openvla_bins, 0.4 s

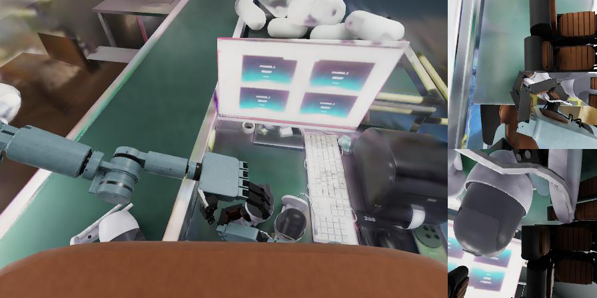R 59 208 664, 36 -53 77, 92 34 -20, 8, tips -68 -90 84, -78 -120 115, -53 -125 110, -14 -81 61, 5 -91 52. L 13 161 558, -20 69 70, 93 -9 35, 123, tips -79 56 118, -108 193 102, -84 206 97, -12 82 61, 8 91 52. Base. Camera 689, -1 -62 -79

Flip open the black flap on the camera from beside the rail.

128 128 128 128 128 128 0 128 128 128 128 128 128 128 128 128 128 128 128 128 128 128 128 130 131 128 128 128 215 128 128 128 128 128 128 128 128 128 128 128 128 128 128 128 128 128 128
